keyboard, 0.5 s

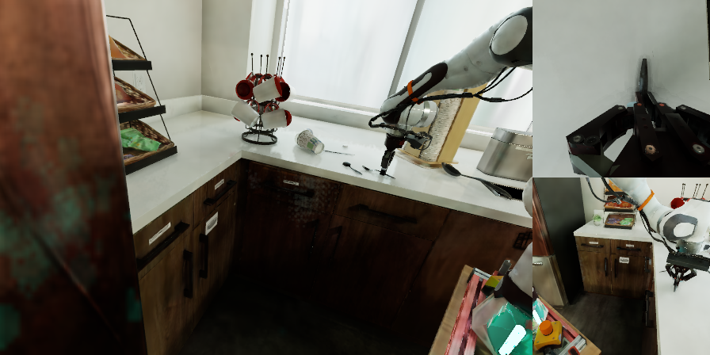R 548 374 996, 0 100 1, -59 1 -81, 9. Camera 389, 5 42 91, 99 -12 0

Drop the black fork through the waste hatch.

> r72 w1 x9
